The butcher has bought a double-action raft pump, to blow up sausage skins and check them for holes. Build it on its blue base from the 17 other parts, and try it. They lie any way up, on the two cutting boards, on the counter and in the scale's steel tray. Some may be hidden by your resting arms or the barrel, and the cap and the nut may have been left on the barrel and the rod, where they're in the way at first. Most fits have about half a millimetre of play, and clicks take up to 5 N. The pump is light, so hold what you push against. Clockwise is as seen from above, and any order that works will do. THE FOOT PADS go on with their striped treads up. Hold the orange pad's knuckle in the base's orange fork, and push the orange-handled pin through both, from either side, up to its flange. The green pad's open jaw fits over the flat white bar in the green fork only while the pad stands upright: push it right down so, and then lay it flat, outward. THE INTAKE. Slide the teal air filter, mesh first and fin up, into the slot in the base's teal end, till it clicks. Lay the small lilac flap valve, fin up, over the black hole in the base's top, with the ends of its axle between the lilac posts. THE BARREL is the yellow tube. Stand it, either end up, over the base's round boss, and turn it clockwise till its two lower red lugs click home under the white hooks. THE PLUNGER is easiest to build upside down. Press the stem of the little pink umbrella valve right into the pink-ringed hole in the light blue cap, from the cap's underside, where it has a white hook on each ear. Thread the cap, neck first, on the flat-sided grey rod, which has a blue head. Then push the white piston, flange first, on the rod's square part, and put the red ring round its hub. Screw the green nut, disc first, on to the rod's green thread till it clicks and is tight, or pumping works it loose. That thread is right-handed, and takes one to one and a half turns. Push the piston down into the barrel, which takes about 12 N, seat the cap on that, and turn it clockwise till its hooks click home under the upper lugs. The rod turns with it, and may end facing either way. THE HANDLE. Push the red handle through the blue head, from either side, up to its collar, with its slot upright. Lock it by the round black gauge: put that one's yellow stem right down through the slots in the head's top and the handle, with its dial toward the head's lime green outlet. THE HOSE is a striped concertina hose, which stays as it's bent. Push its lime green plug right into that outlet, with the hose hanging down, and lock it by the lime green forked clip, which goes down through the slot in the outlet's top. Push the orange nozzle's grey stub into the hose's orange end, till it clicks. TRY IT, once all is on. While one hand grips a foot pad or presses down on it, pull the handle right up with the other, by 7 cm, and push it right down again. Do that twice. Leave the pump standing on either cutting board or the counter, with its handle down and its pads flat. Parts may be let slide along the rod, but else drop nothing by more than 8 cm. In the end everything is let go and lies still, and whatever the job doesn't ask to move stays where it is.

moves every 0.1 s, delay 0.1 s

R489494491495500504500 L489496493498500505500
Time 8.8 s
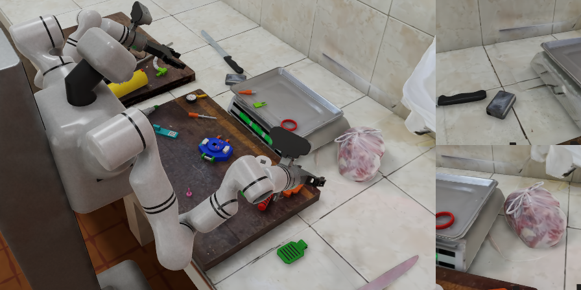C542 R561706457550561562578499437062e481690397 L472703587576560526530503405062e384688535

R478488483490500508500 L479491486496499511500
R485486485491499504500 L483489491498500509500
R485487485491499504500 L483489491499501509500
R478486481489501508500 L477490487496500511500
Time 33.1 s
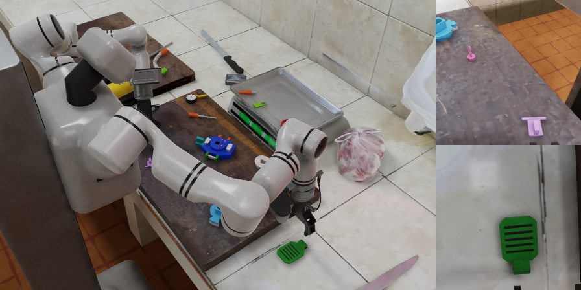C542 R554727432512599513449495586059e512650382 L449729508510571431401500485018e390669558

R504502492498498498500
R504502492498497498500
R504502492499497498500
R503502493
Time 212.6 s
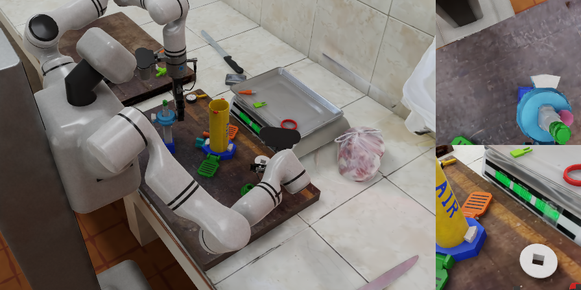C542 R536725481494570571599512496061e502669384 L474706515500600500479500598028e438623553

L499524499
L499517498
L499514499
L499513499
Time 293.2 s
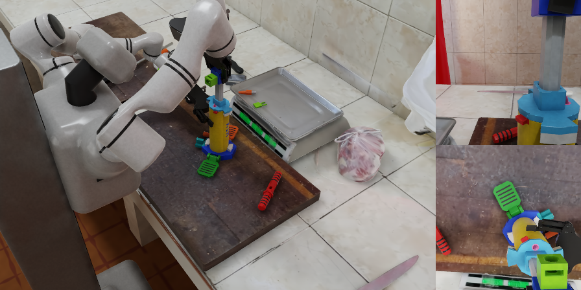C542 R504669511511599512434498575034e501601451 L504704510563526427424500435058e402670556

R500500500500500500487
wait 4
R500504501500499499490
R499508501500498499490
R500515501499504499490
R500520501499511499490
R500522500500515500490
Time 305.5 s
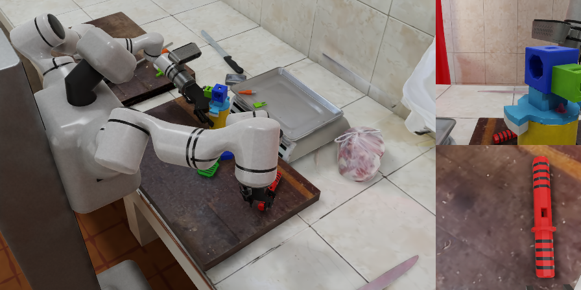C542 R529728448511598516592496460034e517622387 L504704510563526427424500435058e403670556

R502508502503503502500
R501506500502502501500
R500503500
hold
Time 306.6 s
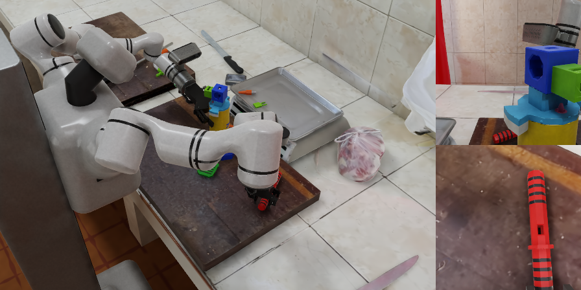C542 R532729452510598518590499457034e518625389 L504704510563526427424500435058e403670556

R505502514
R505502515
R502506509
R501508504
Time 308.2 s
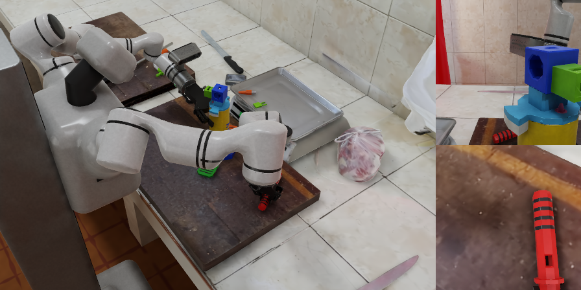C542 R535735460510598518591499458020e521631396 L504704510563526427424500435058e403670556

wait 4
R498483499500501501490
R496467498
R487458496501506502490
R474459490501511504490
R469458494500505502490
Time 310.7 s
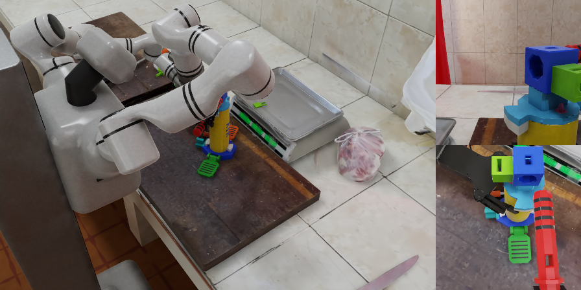C542 R492681477511597523592499460020e515600416 L504704510563526427424500435058e403670556

R494496505501501500490
R494496505
R494497505
R495498504500500501490
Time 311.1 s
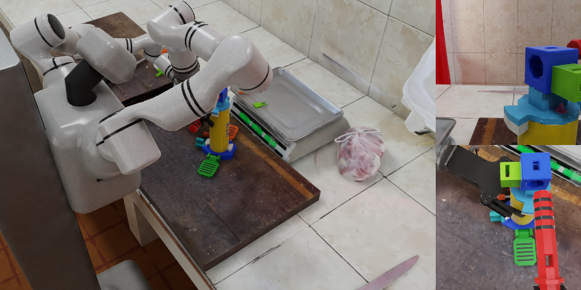C542 R490679479511597524591500459020e514599418 L504704510563526427424500435058e403670556

R498499502
hold
hold
hold
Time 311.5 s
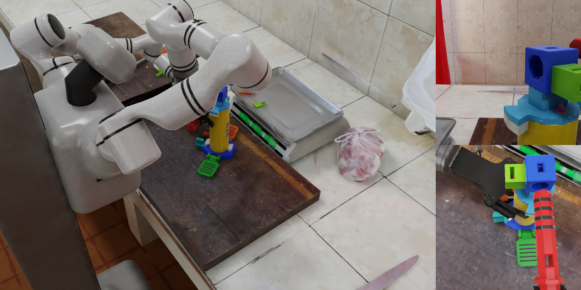C542 R489679479510597524591500459020e514599419 L504704510563526427424500435058e403670556

R499506500500501500490
R498512500500502500490
R500510503
R502504507
R503501508
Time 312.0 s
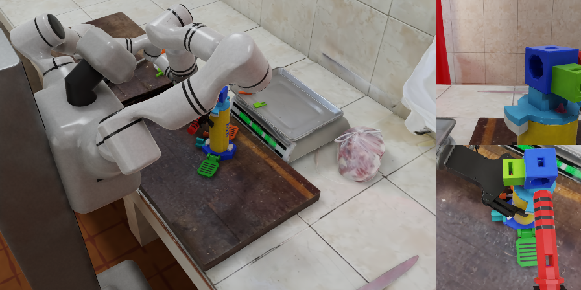C542 R489682480511597523590500457020e514600421 L504704510563526427424500435058e403670556

R502500507
R502500507
R502500507
R503499506
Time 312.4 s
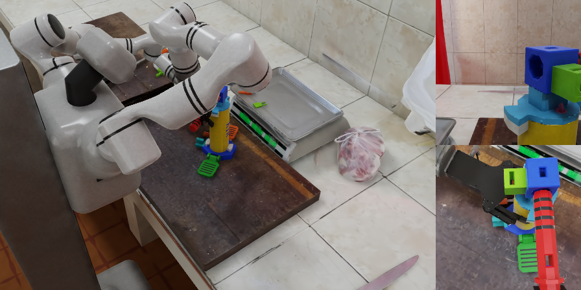C542 R490682483510597523590501457020e515601422 L504704510563526427424500435058e403670556

R503499506
R503499507
R503500507
R503500508
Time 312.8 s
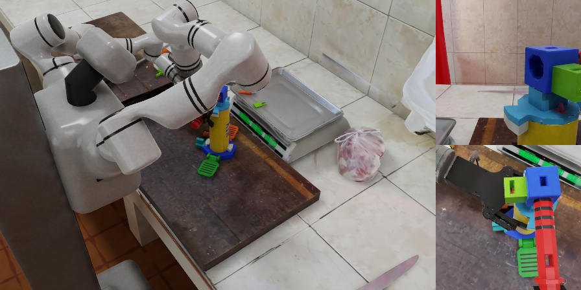C542 R491682485510597523590501457020e515602424 L504704510563526427424500435058e403670556

R503499508
R503499508
R503500508
R503500507
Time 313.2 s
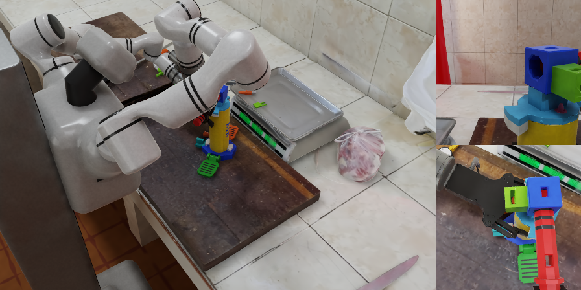C542 R493682488510597523590501457020e515602426 L504704510563526427424500435058e403670556

R503499506
R502499504500501500514
R501500502
hold
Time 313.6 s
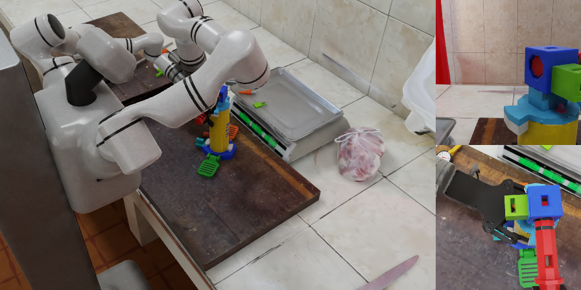C542 R494682490510597523590501457026e515603427 L504704510563526427424500435058e403670556

R500500500500500500492
R500500500500500500490
R500500500500500500494
hold
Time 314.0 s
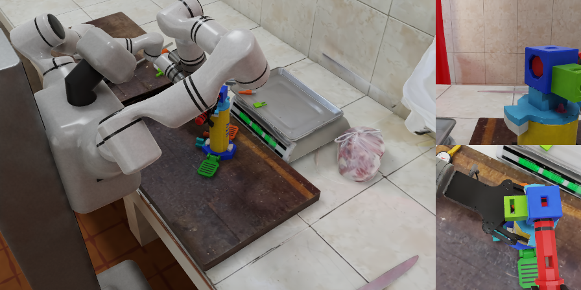C542 R494682490510597523590501456024e515603427 L504704510563526427424500435058e403670556

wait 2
R502500505
R504500509
R506500513
R508499518
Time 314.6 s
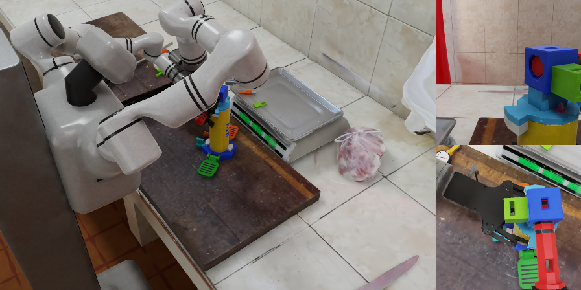C542 R494683491510597522590501457023e514603429 L504704510563526427424500435058e403670556

R510498522
R511496524503500499500 L498500498
R509496520504500498500 L497500496
R510496519504501498500 L496500494
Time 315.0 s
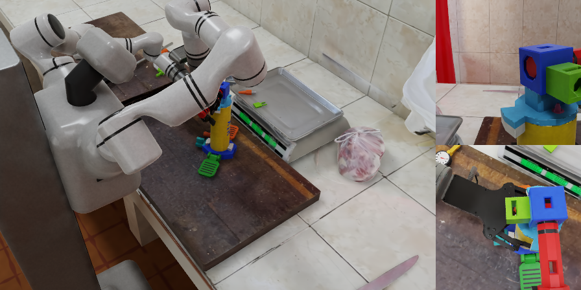C542 R496683495508598520590501457023e514605432 L505704512565526428426499433059e402670557

R510496520504501498500 L496500492
R510496519503501499500 L496500492
R505497511e500505506 L496500493
R505497511 L496500493
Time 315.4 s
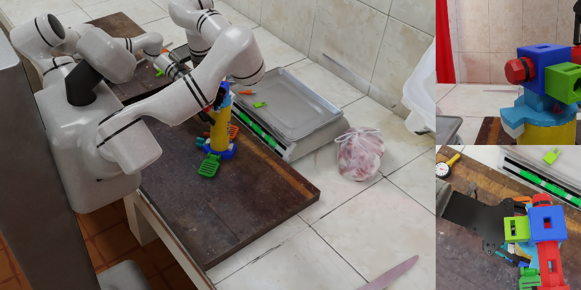C542 R498683499510597521590501457023e514606434 L505704512565526428426500433059e402670557

R505497512 L496500494
R506496512 L498500496
R506497511
R503499507 L501500502
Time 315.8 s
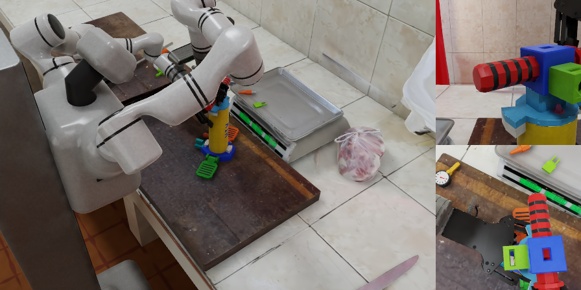C542 R500682503510597523590501457023e514607436 L504704509562526426423501436058e402670556

R501500504 L502500504
L502500504
L502499503
L501500503
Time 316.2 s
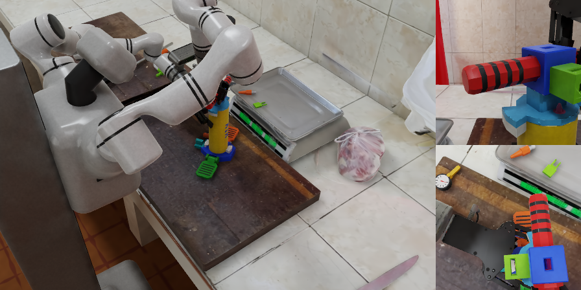C542 R501682504510597523590501456023e513607437 L504704509562526426424500436058e403670556

L501500502
L501500502
L501500502
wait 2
R500500500500500500508
R500500500500500500508
R500500500500500500506
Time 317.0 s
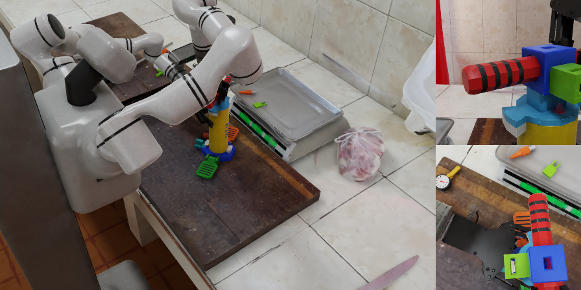C542 R501682505510597523590501457028e513607437 L504704509562526426424500435058e403670556

hold
hold
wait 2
R498486496
R497475493
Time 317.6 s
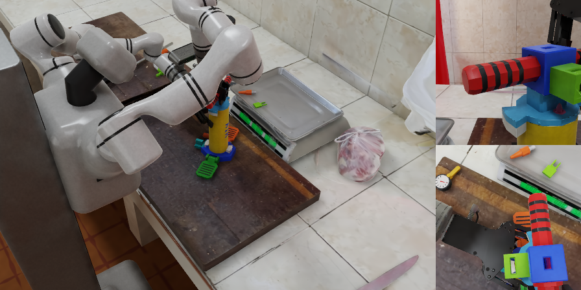C542 R500682504510597523590501457031e513607437 L504704510562526426424500435058e403670556

R498473494
R498480492
R497484492
R497487492
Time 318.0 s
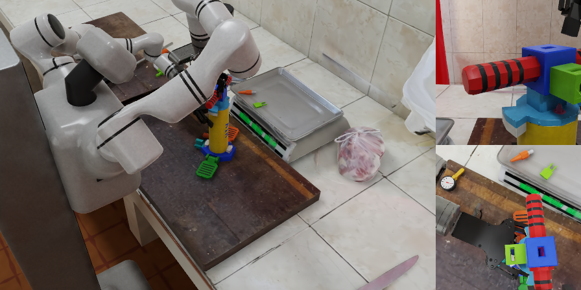C542 R499673502510597523590501457031e512602435 L504704510562526426424500435058e403670556

R497490493
R498492494
R498493496
R498494496
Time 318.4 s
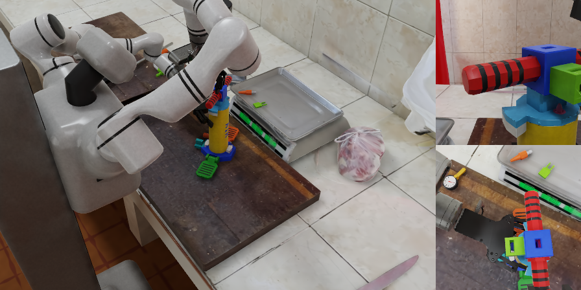C542 R498669499510597523590501457031e511600434 L504704510562526426424500435058e403670556

R498493496
R499493495
R499495497
R500498498
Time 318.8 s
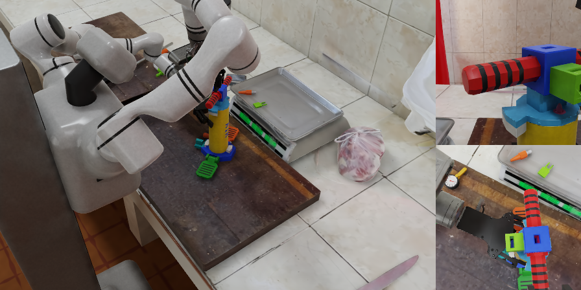C542 R497667498510597523590501457031e511599433 L504704510562526426424500435058e403670556

hold
hold
hold
L500500500500500500514
L500500500500500500505
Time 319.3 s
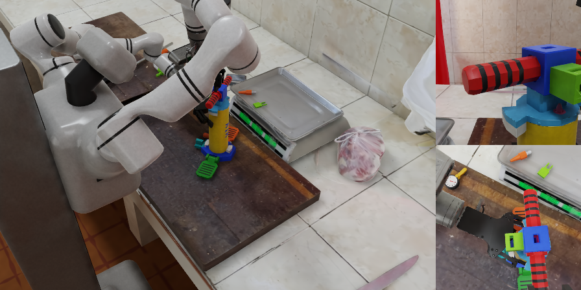C542 R497666498510597523590501457031e511599433 L504704510562526426424500435058e403670556

hold
L498501497
L498501497
L498500497
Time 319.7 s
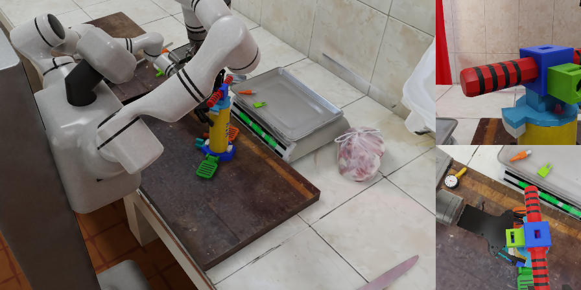C542 R497666498510597523590501457031e511599432 L505704510563526427424500435061e402670556

L497500497
L496500496
R507500489 L488498509501499502500
R515500479 L481495522502497504500
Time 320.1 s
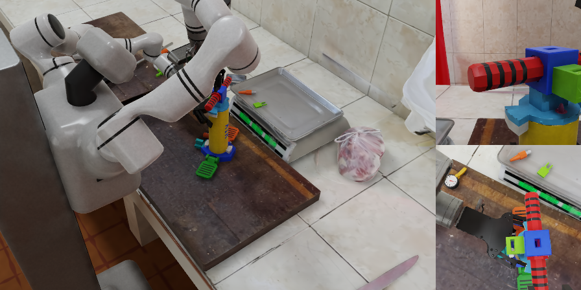C542 R498666497510597523590501457031e511599431 L503704510563527427424500435061e401670557

R514500482 L485496521502497503500
R515500480 L489499519505495505500
R518500475 L490502520508493510500
R516500481 L492502515508495507500
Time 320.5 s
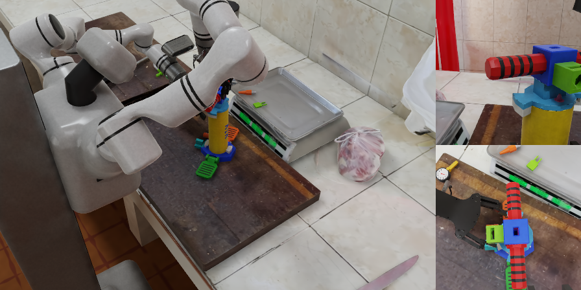C542 R503666489510597523591501457031e513599423 L498703518565535432429497430061e394665560

R507500493 L491503516507494507500
L488507518506490512500
L485507523506488513486
L484507523506488512486e481473507
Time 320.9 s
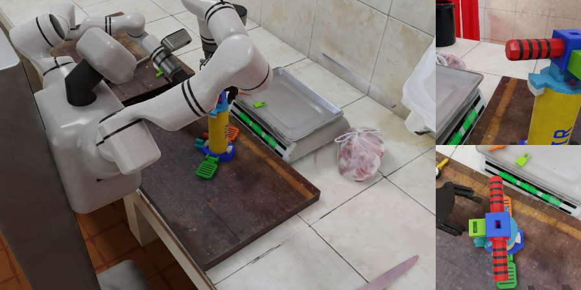C542 R506666485510597523590501456031e514600418 L495705525566550444439493421059e387655565

L482509523505487512491e482474505
L482508521504487512500
L481509522503486511500
L482508523503485510500
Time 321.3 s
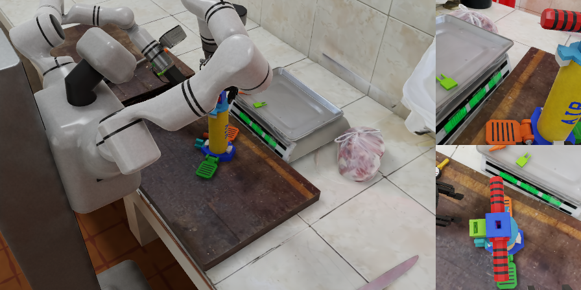C542 R506666485510597523590501457031e514600418 L488709534566564460458487410048e381644567

L481508522503485509500
L482507522504485509500
L483506522504485508500
L484505521505485506500e499474499
